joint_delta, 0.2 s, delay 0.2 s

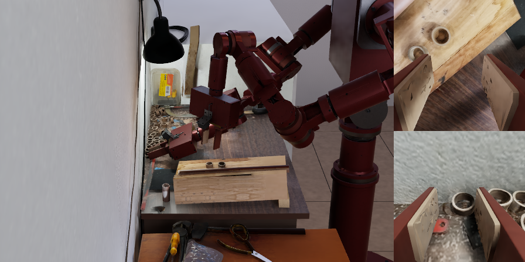R joints 143 -111 -145 -26 -37 42 84, 622 -40 18, 92 0 -39, 0 -100 -1, 27. L joints 30 99 -32 -74 -44 110 -112, 446 143 140, 8 1 -100, 74 -67 6, 35. Camera 477 1779 890, 0 -92 -40, -100 0 0

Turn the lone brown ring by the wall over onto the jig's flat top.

R500504499498499498503499 L499517499521496495488499
